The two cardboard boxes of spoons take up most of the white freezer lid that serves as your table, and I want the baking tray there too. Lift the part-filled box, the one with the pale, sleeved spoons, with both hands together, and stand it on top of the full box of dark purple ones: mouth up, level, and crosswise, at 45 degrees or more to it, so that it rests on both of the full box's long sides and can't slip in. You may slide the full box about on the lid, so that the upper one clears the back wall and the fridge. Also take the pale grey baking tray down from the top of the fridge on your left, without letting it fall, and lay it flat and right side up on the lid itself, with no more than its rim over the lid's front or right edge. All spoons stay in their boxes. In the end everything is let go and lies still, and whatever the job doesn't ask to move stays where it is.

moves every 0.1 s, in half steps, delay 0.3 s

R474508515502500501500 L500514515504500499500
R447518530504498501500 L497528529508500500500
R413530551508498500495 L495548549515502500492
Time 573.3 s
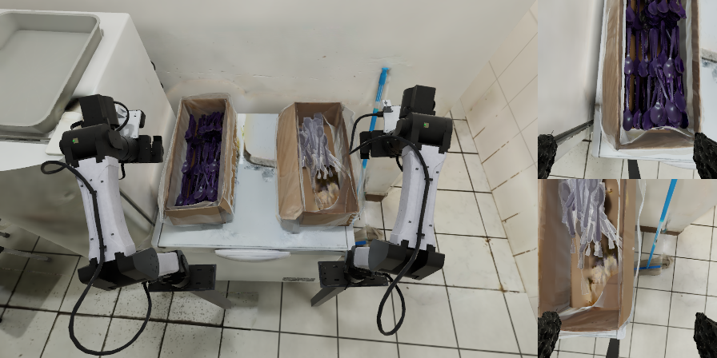C561 R574665361500589545600499501094 L416662359497586550600501504094

R399534563512502502495 L494548565525502501492
R396534572516508503493 L495546578533502502490
R397532581518512503500 L496544589539502502494
R397536583518516502494 L496542595542502500492
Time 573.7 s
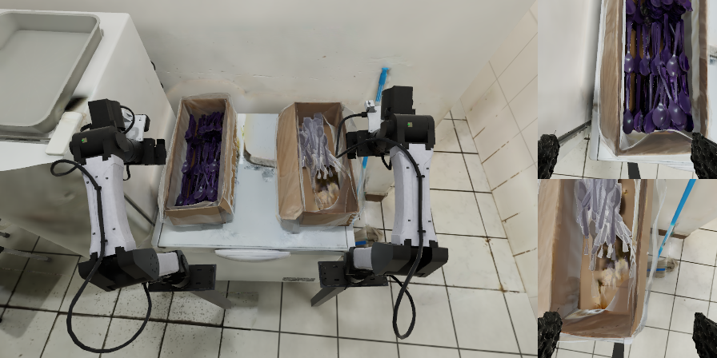C561 R563669365497589545600499508092 L415671362498588548600501503089

R393536582520516502500 L499540596544502499494
R390536579522516503494 L499538596546504500491
R390534577524516503500 L501540597547504498494
R389534574526516504494 L500542594547506498492
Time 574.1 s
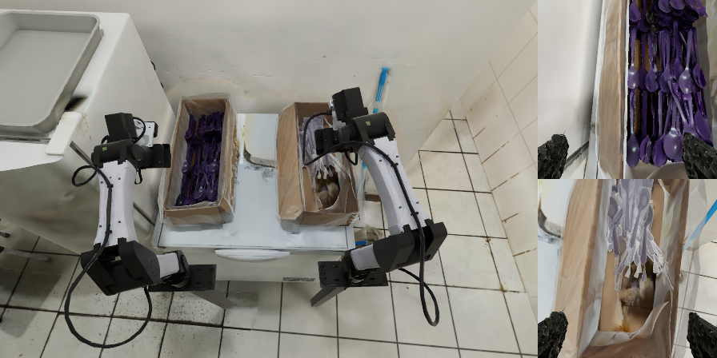C561 R544676375495587549599499511085 L413686371497584555600501503078

R388536572525516506500 L496542593545506497495
R385538567525518506495 L493536584541506496494
R383538566527518506500 L491524575540506498500
R380534563529516507494 L489508563539506497500
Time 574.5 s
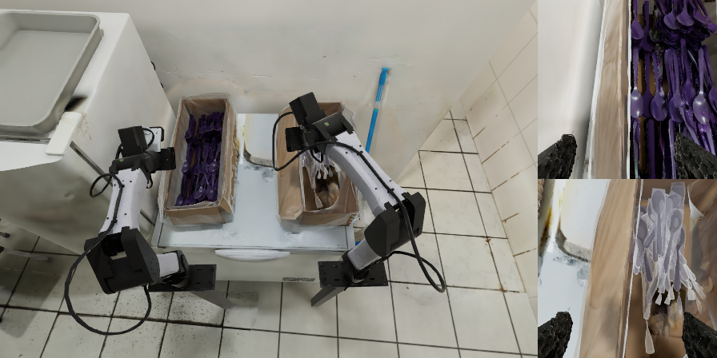C561 R524683384496583556599499510078 L413700380497576565600502503067

R377522565533516508495 L487502555534504498500
R375514566538516512494 L490496547528506498500
R373512565540516512500 L492496539524506497500
R373518559540516514494 L497490529520506498500
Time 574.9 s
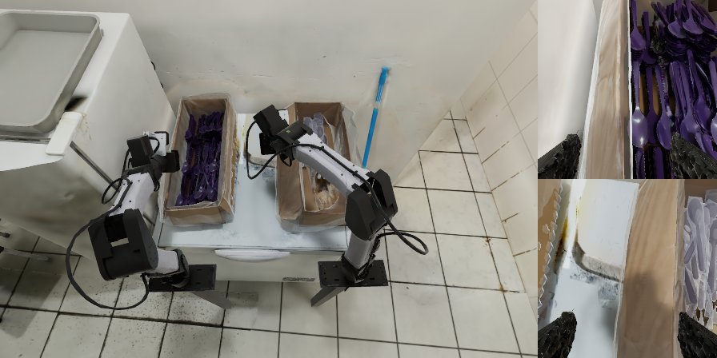C561 R507694389498580560600497508073 L412709387499569572600500501063

R373522557538516514500 L500488521515504498500
R381520551538514514495 L503486516513504500500
R391518548536514513500 L502488513509504499500
R412508540532512512500 L503492511507504498500
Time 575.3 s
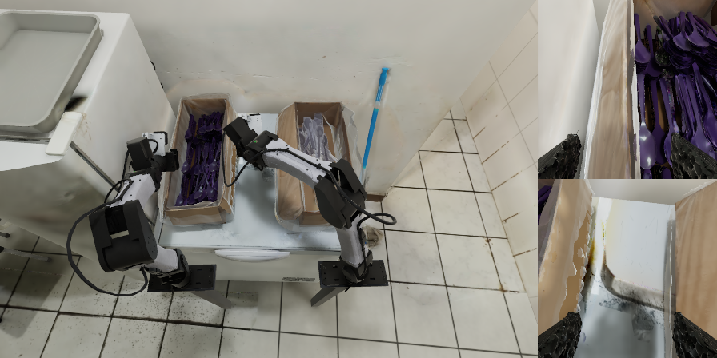C561 R484704397498571571600498505065 L410711391499563578600500501063

R429502534528512511500 L503492509507504498500
R447494528524512510500 L503494509505504497500
R457492522520510508500 L503496505
R474492517517508507500
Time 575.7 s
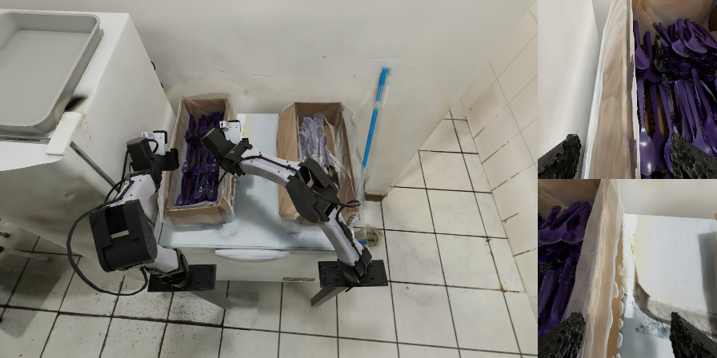C561 R468711401497562578600500504062 L410710392499561579600500501063

R486490512511508505500
R493490510509506505500
R493492508507506504500
R493494508507506504500
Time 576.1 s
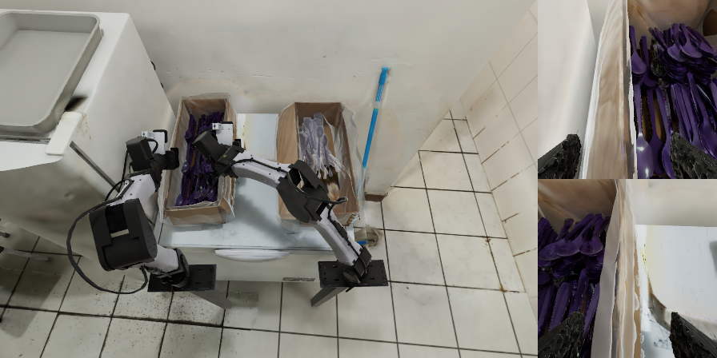C561 R461712403497556583600503502062 L411710393501559581600499499063

R496496507506506502500
R494496506506504502500
R495496503
R496498501
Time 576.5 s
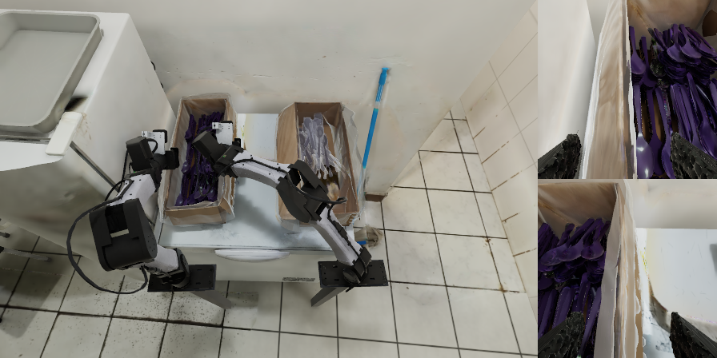C561 R461711404497555584600504501062 L411710393502559581600499499063

hold
hold
hold
hold
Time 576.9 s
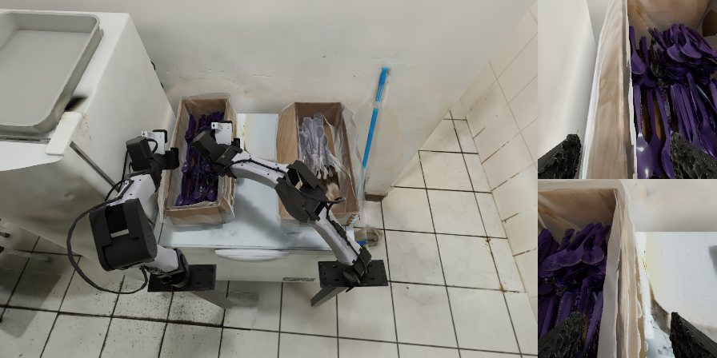C561 R460711405498553585600505499062 L411710393502559581600499499063

R501514504494500500495 L499512504496500501494
R501526509490500499495 L498526508491500501494
R503542511485498500494 L498538514487500500494
R507560511478496497500 L498540518485500502500
R510566509474496496500 L497530522486500504500
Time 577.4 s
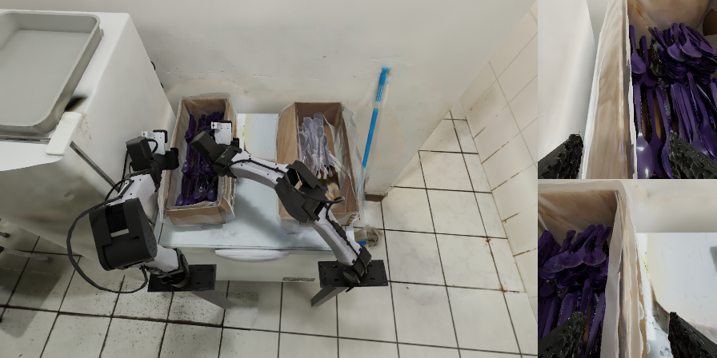C561 R460711405498552585600506499059 L411711393502560580600498499059

R515564513474498496500 L497522524488500505500
R519556512476498495500 L498520518487498507500
R520550508476498495500 L502524515487500507500
R517546505478498495495 L503522509487500507495
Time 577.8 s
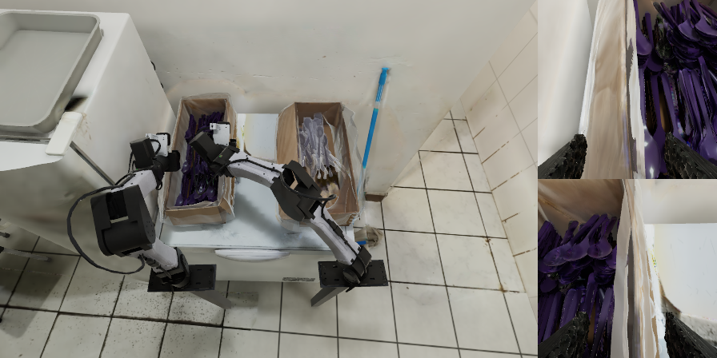C561 R457715406496556583600507500055 L410719394503566575600496499055

R516542503480498496495 L503520509488500505495
R516536501482498497500 L502510507490500505500
R519528500485498495500 L504502508494502506500
R519522500487498496500 L505498504494502505500
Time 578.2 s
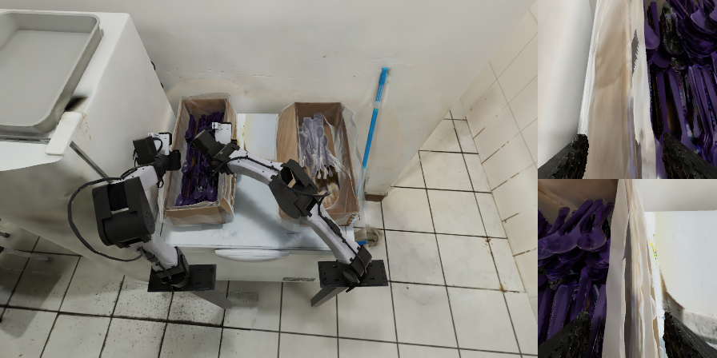C561 R458721409496561579600507499052 L409723397502569572600497500052

R519520500489498496500 L505498504496502505500
R519520500489498496500 L505498504496502505500
R519518500489500496500 L505498504496502505500
R519518500491500495500 L503498503
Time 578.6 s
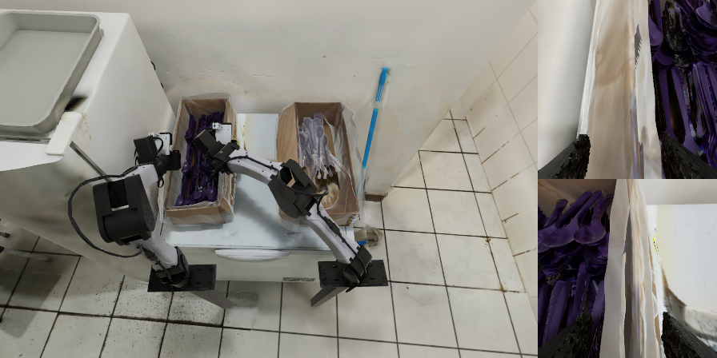C561 R458723409496563577600507500051 L409725397502571571600497501050

R517518499491500495500
R514514496494500494500
R512514495495500494500
R512514495495500494500
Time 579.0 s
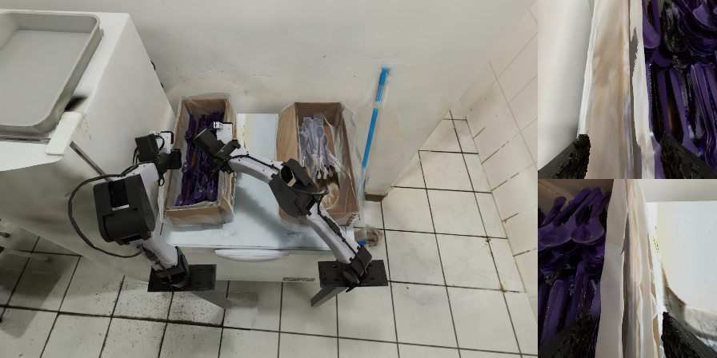C561 R458724409495565576600507500051 L410724398501571570600499500050

R509512497
R509512497
R509512497497500495460 L501498503500500500460
R509512497497500495460 L502498501500500500460
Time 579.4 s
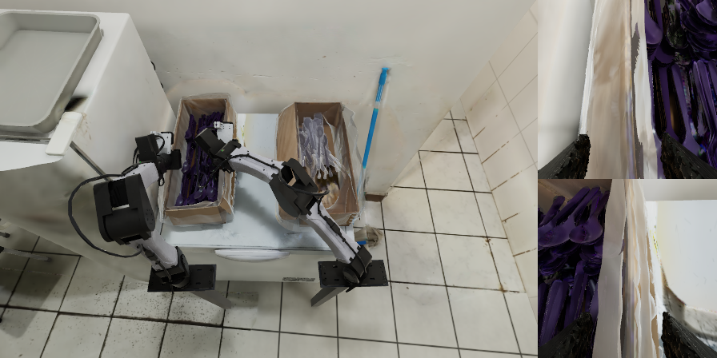C561 R458724409495565576600508500051 L410724397501572569600499500050

R502512494497498497468 L502498501500500500470
R500510492499502497486 L494498500500498500489
R507512492501506496494 L494498500502498501490
R508512494501506496495 L494498500502498501491
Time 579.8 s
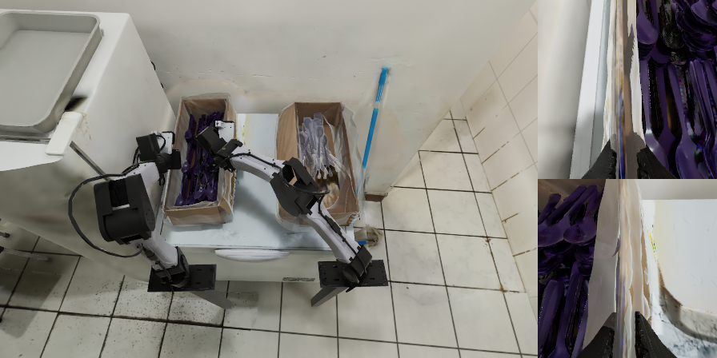C561 R459724410494566574600507502011 L411724397502572569600499499011

R508512494501506496495 L496498501502498501491
R508512494501506496495
R516506495501510496495 L504492508500504500491
R523498494501514496495 L510486514501508498491
R531490493501520496495 L517476526500514500491
R540480493501526496495 L523466534503520499491
R548480494501532496495 L532468546504526499491
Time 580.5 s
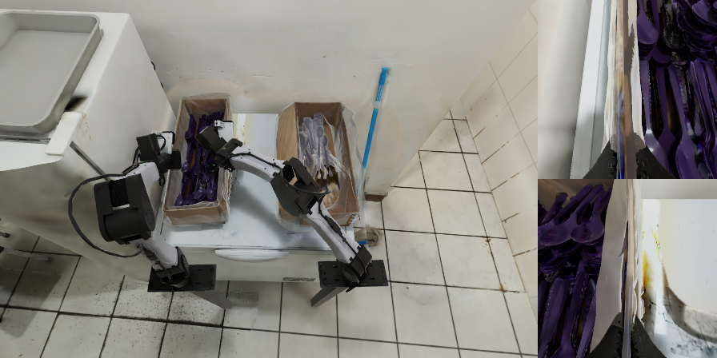C561 R459724410493567574600507502006 L411724398501572569600499499011

R554480496501534496495 L538468554507530498491
R556480501501534496495 L542470559508532496491
R553480504503534497495 L544468562509534497491
R551480505503532497495 L543468564512534495491
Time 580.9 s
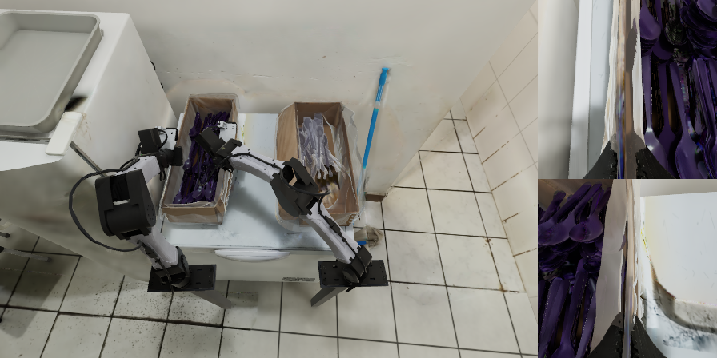C561 R462724409499567574600507494006 L413724400505575566600500493011

R550480507503532497495 L545468564512534495491
R548480507503530497495 L546468562514532496491
R546480506503528497495 L544468560514532494491
R542480507503526497495 L542468555514528494491
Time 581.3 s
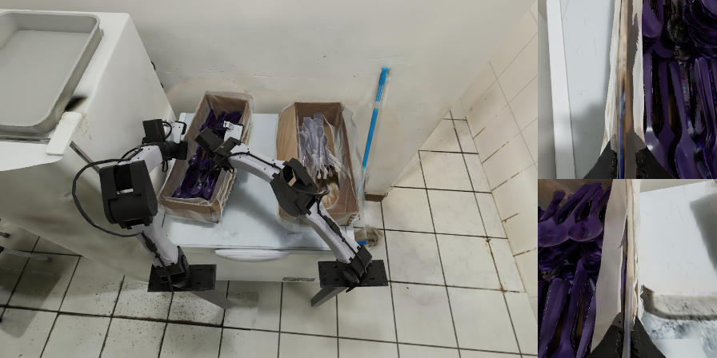C561 R469724408513567573597506476006 L419725408516576563597499477010

R540480506503524499495 L538468552514526494491
R536478507503520499495 L536468547514524494491
R534480506503520499495 L534468544514522494491
R529478509503516497495 L531468541515520492491
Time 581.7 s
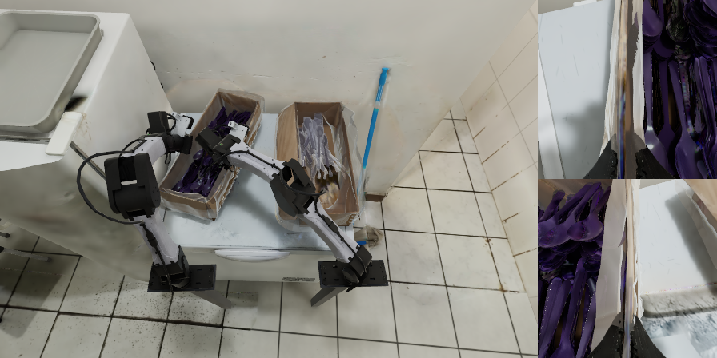C561 R473724407522567571594506465006 L424725413523577560594499466010

R527480508503516497495 L527468540515518492491
R527480508503514497495 L528468538515516492491
R527478508503512497495 L529468536515516492491
R527480508503512497495 L525468533515514492491
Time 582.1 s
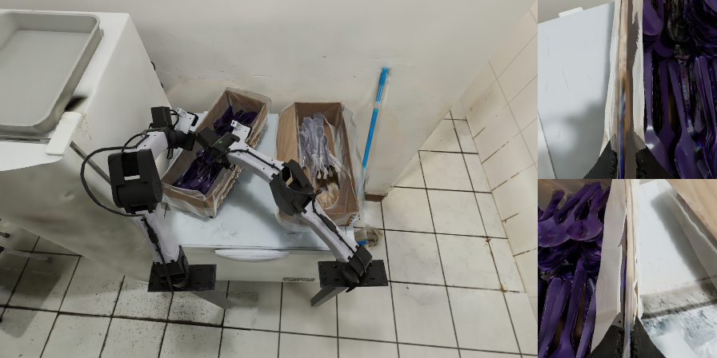C561 R476724407528568568590506457006 L427725417528577557591499458010

R527480508503510497495 L523468532515514492491
R524478510503510497495 L523468532515514492491
R524480510503510497495 L523468532515512492491
R507492511503494497495 L500480508515498492491
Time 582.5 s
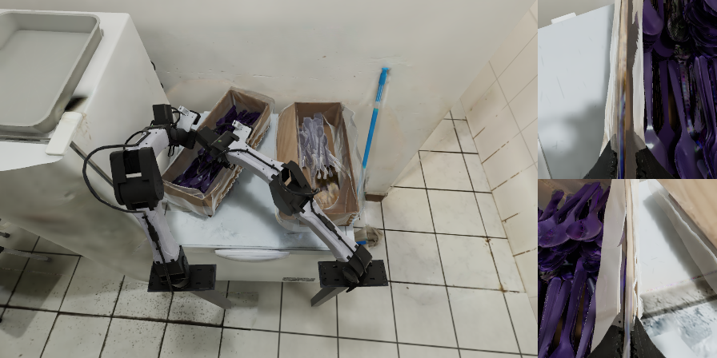C561 R477724407531568567588505453006 L429725419530577556589499454010

R491506510503480499495 L476494484515484492491
R490504512503480499495 L478494483515484492491
R490504512501484496495 L479494485509486492491
R490504514501488496495 L480494492504488493491
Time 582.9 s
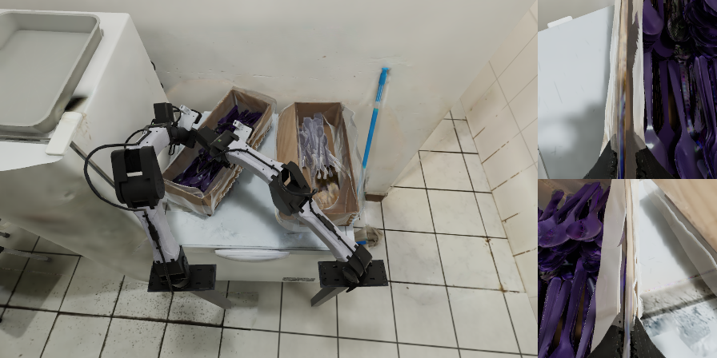C561 R478724407532568566587505452006 L430725420531577556588499453010

R490504512499488496495 L480494492502490494491
R490504512499488496495 L480494492502490494491
R492504512499488496495 L480494492502490494491
R493504510499488496495 L481494492500490494491
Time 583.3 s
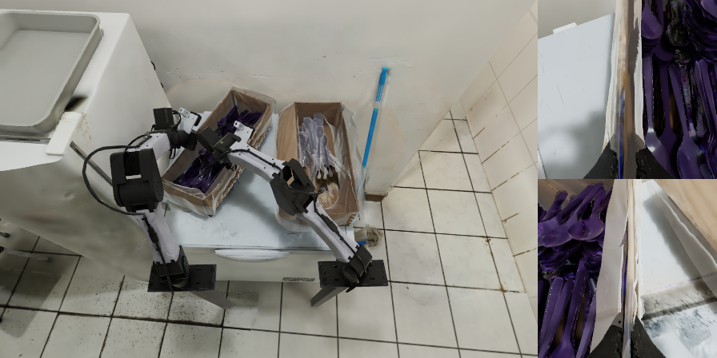C561 R478724407530567568589507454006 L430725419531573561589501454010

R495504511499490496495 L485494493499492496491
R497504510499492496495 L489494495499494497491
R498504508499494496495 L491494495499494497491
R500504508501494496495 L492494498
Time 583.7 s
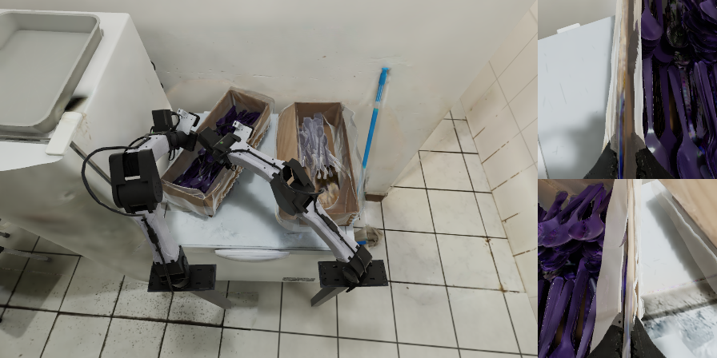C561 R477724407529567569590507456006 L429725419530572562590500456010

R500504508501494496495 L494494498
R500504508501494496495 L496494499
R502504507499494496495 L496494499
R502504507499496496495 L496496499
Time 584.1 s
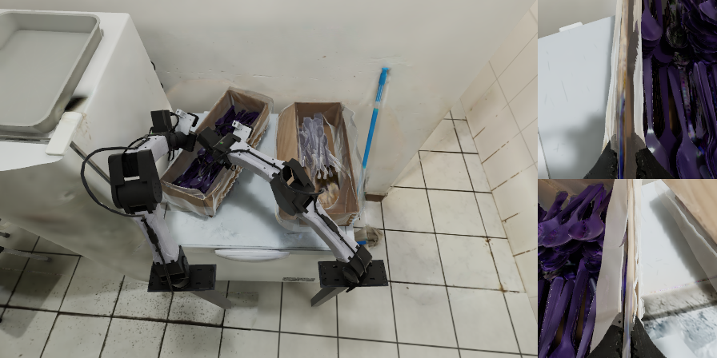C561 R476724407528567569590507457006 L428725418530572563590500457010

R502504507499496496495 L498496499
R502504507 L498496499
R502504507 L498496499
R502504507499496496540 L498496499498498499538
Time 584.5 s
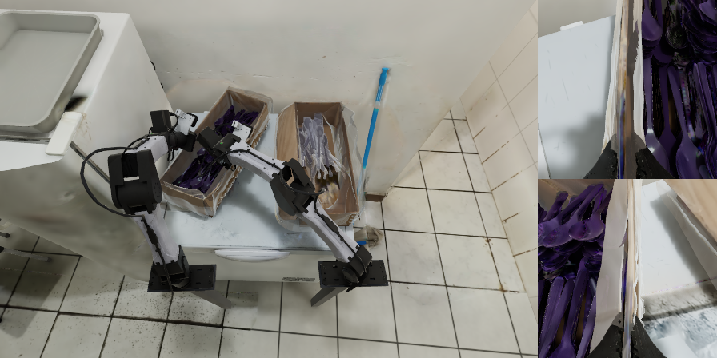C561 R476724407527567569590507458006 L428725418530572563591499457010

R502504507499496496540 L498496499498498499538
R502502507501496496530 L504496501501504503527
R500498506 L527506502503514505500
R500498506 L532510504503516505500
R501500504 L530510503503516505500
